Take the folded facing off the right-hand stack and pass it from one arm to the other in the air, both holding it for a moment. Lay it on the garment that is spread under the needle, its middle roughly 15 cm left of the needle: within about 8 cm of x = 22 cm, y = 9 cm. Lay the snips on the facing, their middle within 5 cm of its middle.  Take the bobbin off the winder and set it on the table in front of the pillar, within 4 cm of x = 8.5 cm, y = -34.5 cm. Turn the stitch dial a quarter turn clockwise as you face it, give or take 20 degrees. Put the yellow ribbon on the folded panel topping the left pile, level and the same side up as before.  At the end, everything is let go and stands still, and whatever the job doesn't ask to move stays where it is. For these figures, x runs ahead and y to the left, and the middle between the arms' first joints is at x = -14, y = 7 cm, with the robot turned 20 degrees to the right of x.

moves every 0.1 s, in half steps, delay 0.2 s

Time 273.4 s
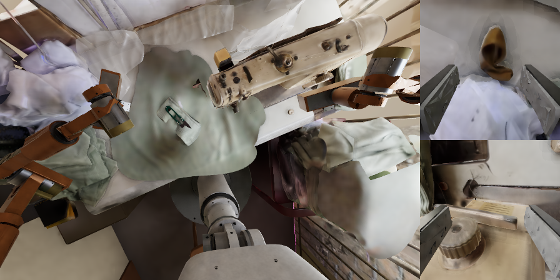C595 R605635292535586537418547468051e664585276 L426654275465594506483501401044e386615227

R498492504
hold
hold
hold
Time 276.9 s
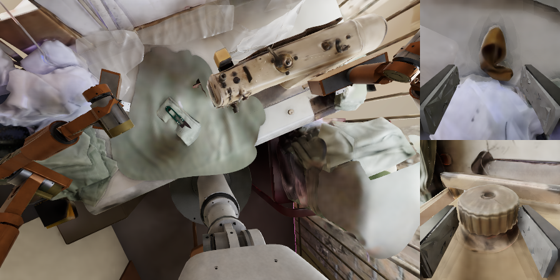C595 R609640301517595526412526461045e672597260 L426654275465594506483501401044e386615227

hold
hold
hold
hold
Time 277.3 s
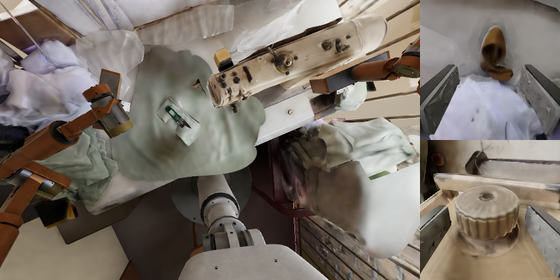C595 R609641301516595526411525461052e673597260 L426654275465594506483501401044e386615227

R500500500505500489500
R500500500509500478500
R496500500512498470500
R494500499516498468500
R494500499517500466500
R496500500517500464500
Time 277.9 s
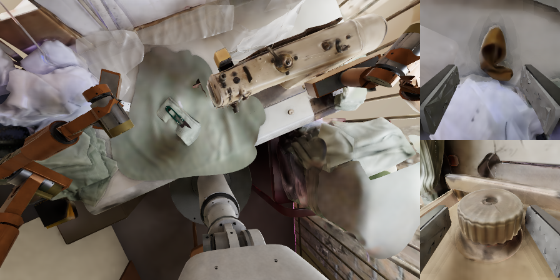C595 R609641301538586535420549465052e663597265 L426654275465594506483501401044e386615227

R496500500517500464500
R496500500516500463500
R496500500515500465500
R496500500517498466500e441522498
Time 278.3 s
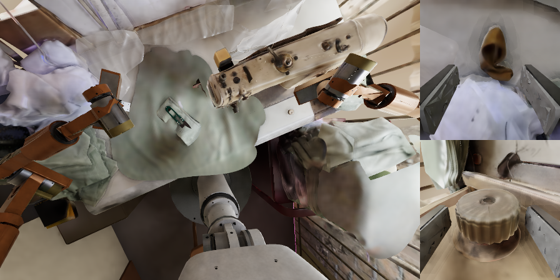C595 R609641300556570543435570471052e652599269 L426654275465594506483501401044e386615227

R496500500515498469500e451528487
R497504496511500472500
R498502499507500486482
R497500501502500496482
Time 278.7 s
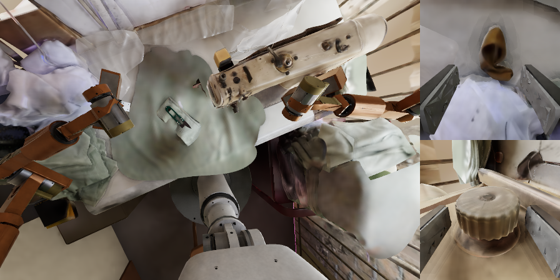C595 R609641301570550550453586479052e643601270 L426654275465594506483501401044e386615227

R498502499500500500492
R498500499500500500492
R500500500500500500492
R500500500495500511490
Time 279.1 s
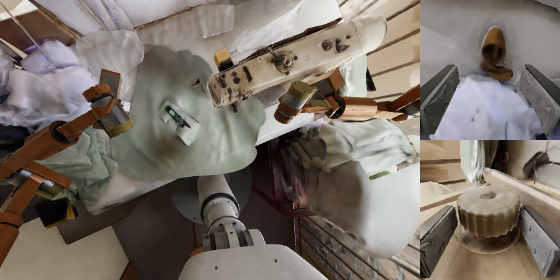C595 R608641300571550550454586479043e642602269 L426654275465594506483501401044e386615227

R500500500490500522490
R502500501488500530490e544510479
R504498502485500535490e551506478
R503500499483500536490
R502500501483500536490
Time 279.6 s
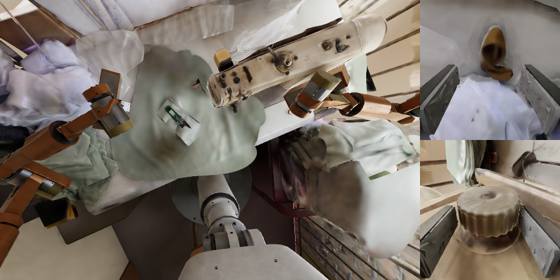C595 R608641301557569544436571471043e650602266 L426654275465594506483501401044e386615227

R504500500484500537490
R504500500485500535490e564484487
R504500502485500535490e564478487
R504500502483500536490
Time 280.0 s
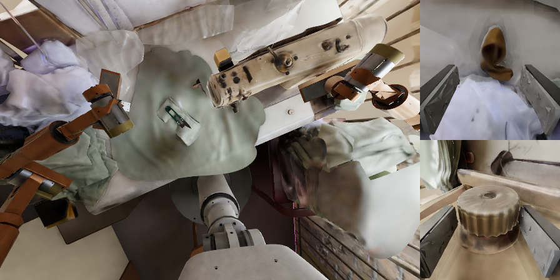C595 R609640301536587535420548464042e662601262 L426654275465594506483501401044e386615227

R504500502485502531490
R504502500488502525490
R504502500493500514514e533486492
R502502501498500504510e517486502
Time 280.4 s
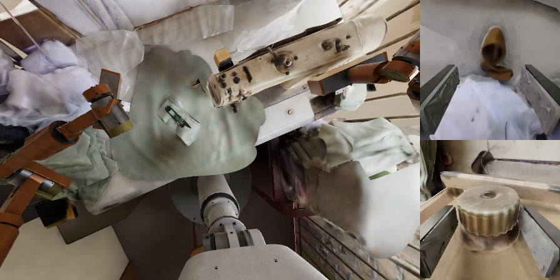C595 R609640301518595526412527461042e671599259 L426654275465594506483501401044e386615227

hold
hold
hold
hold
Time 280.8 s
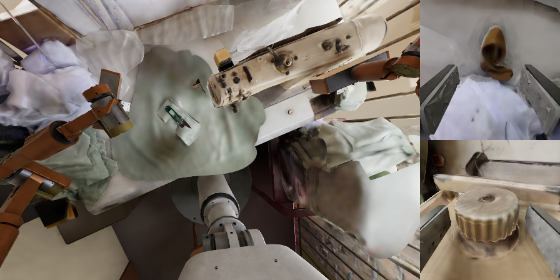C595 R609641301516595525412525461052e673598259 L426654275465594506483501401044e386615227

hold
R497488496502500496500
R495478493503500493500
R495484496
R495484496502500496500
R495478493503500493500e486484524
R490476493504500491500e480484528
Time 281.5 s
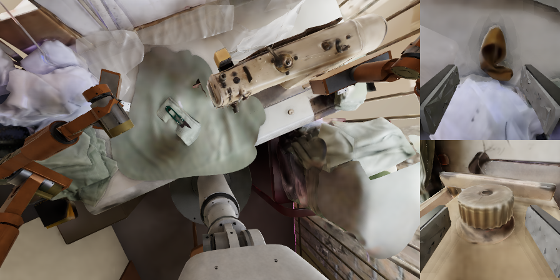C595 R609637300520594527413530462052e670597262 L426654275465594506483501401044e386615227

R490476493504498491500
R494486495
R498496499
hold
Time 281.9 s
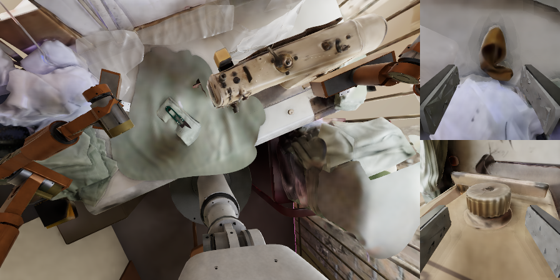C595 R607633298525592530415535462052e667595265 L426654275465594506483501401044e386615227

hold
L499512497500504500500
L497522496500506500500
L495528496499508502500
L497520496
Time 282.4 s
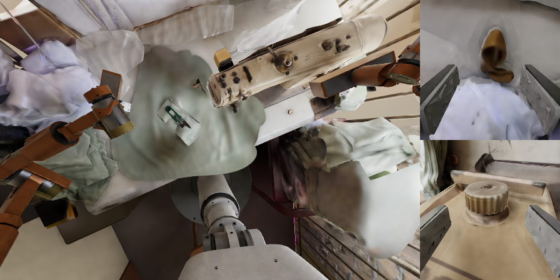C595 R607633298525592530415535462052e667595266 L426656275466594508481501402044e385615226

L496520498500504500500
L494524499
L494518499
L494516499
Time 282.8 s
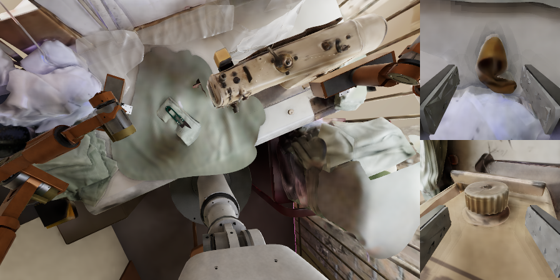C595 R607633298525592530415535462052e667595266 L426661275466594509478501403044e383616224

L493520501
L495516502
L496512500
L496514500
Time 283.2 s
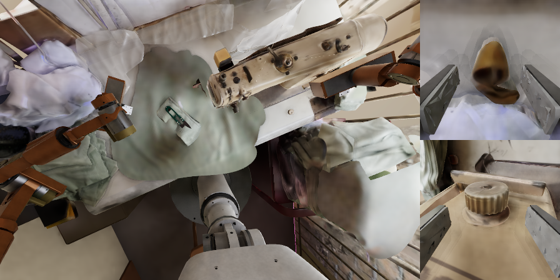C595 R607633298525592530415535462052e667595266 L425665275466594509478501403044e382616222

L493516501
L496508500
hold
hold
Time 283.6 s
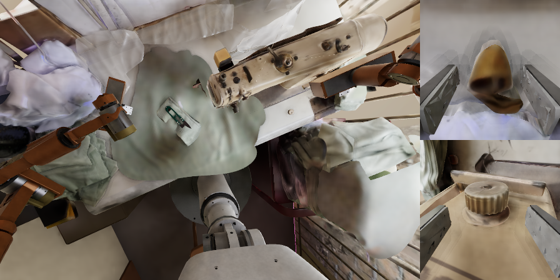C595 R607633298525592530415535462052e667595266 L423667275466594509478501402044e381616222

L500502500500502500473
L500502500500502500473
L500500500500500500490
L500500500500500500491
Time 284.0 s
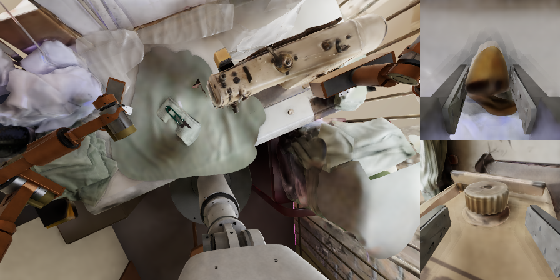C595 R607633298525592530415535462052e667595266 L423667275466593509477501403027e381616222

L500500500500500500491
L502488501
L504476500
L504482497
L508482497
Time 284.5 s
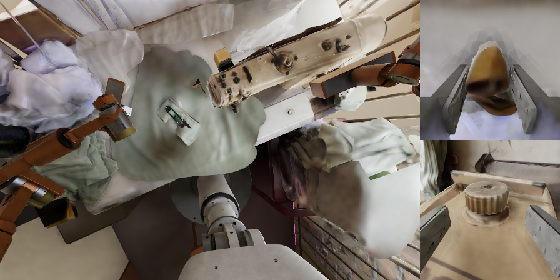C595 R607633298525592530415535462052e667595266 L423665274465593509477500403027e381616222

L513478495
L510482498
L504494500
hold
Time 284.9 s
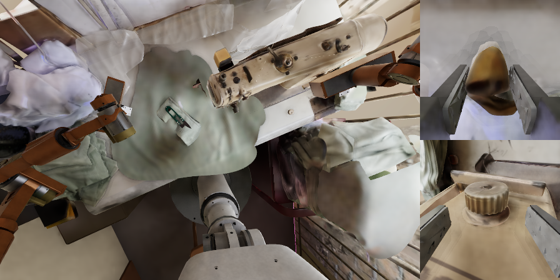C595 R607633298525592530415535462052e667595266 L425661274465593509477500403027e382616223

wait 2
L501492498500496500490e500498504
L506478492499486497490e504494515
L511458486497476496490e508488529
L514440480499468497490e512484539
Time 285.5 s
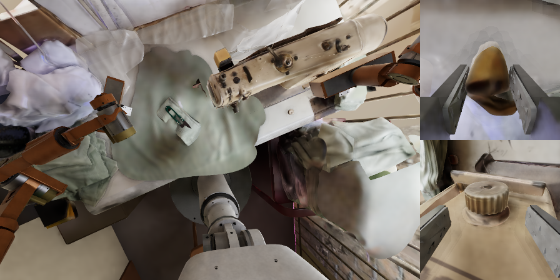C595 R607633298525592530415535462052e667595266 L426659273465594506482500402027e383615226

L512428479501466498490e515480543
L508426479500468500490e515478543
L505430480499472502490e514478540
L502444486501480503490e513482533
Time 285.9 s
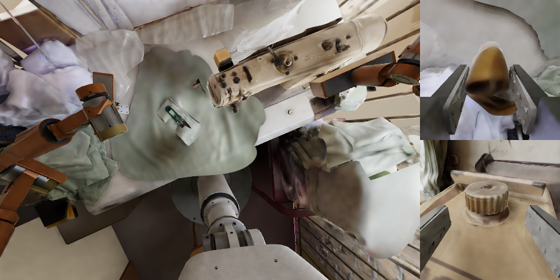C595 R607633298525592530415535462052e667595266 L428646268466594497507500400027e385612232

L501464494501488503490e507488521
L501486498e505496509
hold
hold
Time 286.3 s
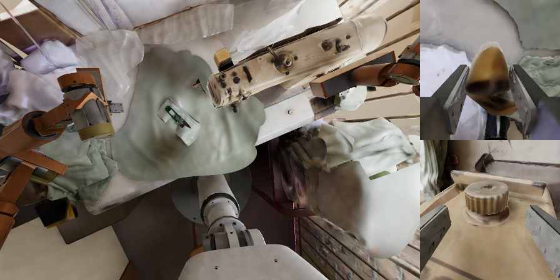C595 R607633298525592530415535462052e667595266 L428637266465593494518500402027e387609237

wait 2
L481508489498492499490e481504484
L431524460497472496490e434510444
L373536423495448496490e383510392
L339532397496434498490e356496357
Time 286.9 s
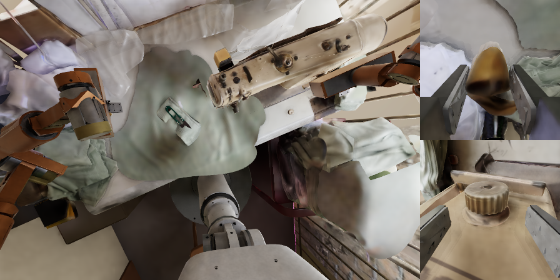C595 R607633298525592530415535462052e667595266 L423639263467594490526499404027e380609230

L334516389499434502490e358476349
L358500403501446507490e382464367
L409494436501466507490e427468416
L465498472499486502490e472486466
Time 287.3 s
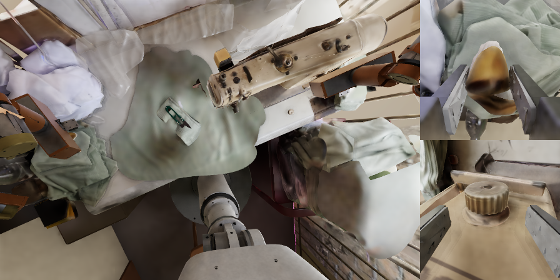C595 R607633298525592530415535462052e667595266 L388643241474594476569500427027e356607207

L493500492
hold
hold
hold
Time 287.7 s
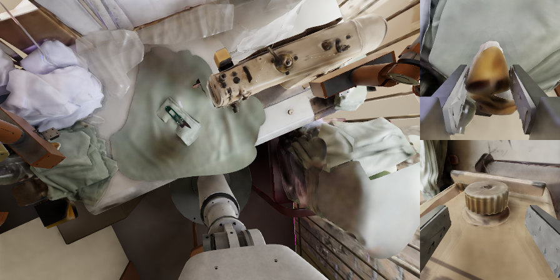C595 R607633298525592530415535462052e667595266 L386643238475593475571500430027e350604200

L500508500
L500518500
L500520500
L500520500
L500520500
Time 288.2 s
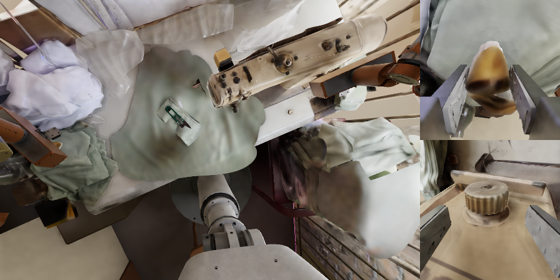C595 R607633298525592530415535462052e667595266 L386645239475594475572500430027e350604199

L500520500
L500520500
L500520500e509512486
L501512498500502500518e509510491
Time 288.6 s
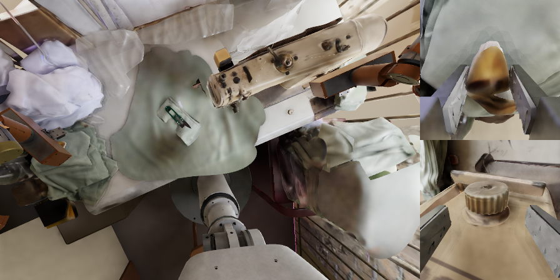C595 R607633298525592530415535462052e667595266 L386649239475594475572500430027e350605197

L501504498500500500518
L498500499500500500507
hold
hold
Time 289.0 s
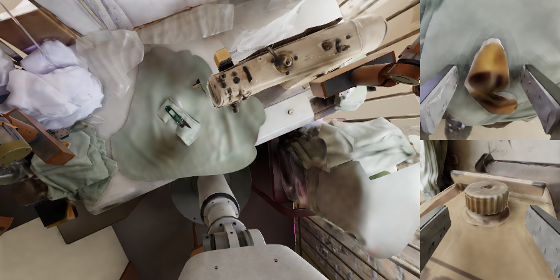C595 R607633298525592530415535462052e667595266 L386651239475594475571500430044e351606196

hold
L503488504
L506478505
L509474509
L507480508
